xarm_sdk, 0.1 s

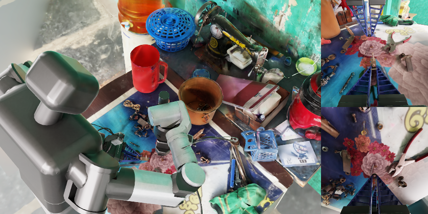R 335 -128 59, 0 -1 -100, -80 -60 0, 14. L 267 -59 9, 56 -74 -38, -79 -61 0, 15. Camera -202 -676 1540, 38 40 -83, 72 -69 0
right.set_servo_cartesian([335.2, -128.2, 59.2, 179.9, -0.3, -52.9])
right.set_gripper_position(111)
left.set_servo_cartesian([266.5, -58.6, 9.3, -179.9, -68.0, -52.7])
left.set_gripper_position(120)

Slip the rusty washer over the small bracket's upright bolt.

right.set_servo_cartesian([303.8, -96.8, 79.7, 180.2, -0.2, -51.7])
right.set_gripper_position(60)
left.set_servo_cartesian([266.6, -58.5, 9.3, -179.7, -67.9, -52.9])
left.set_gripper_position(0)
